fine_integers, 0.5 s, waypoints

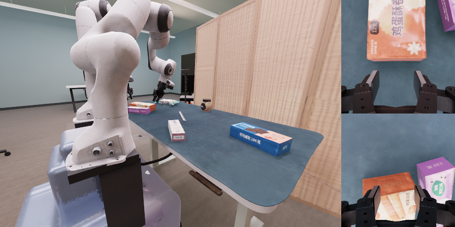R 421 250 94, -37 19 -91, -84 -49 24, 42. L 275 502 94, 17 -30 -94, -87 -50 0, 42. Camera -71 -750 291, 52 81 -27, 84 -54 0
42103,25001,9447,25997,-15775,-6579,4183,27452,50217,9360,25347,-14725,4454,4183

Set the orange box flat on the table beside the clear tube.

42305,25818,4560,25994,-15780,-6567,4163,28158,50225,4633,25356,-14688,4491,4169
